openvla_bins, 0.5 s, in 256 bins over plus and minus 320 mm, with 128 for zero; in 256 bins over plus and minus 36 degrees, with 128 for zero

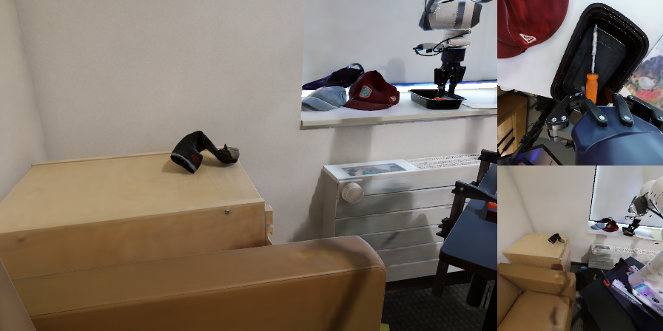R 733 -269 1381, 2 93 37, 90 -17 40, 54. Camera 341, -1 -94 -35

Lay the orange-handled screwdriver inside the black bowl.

129 110 116 128 128 128 255
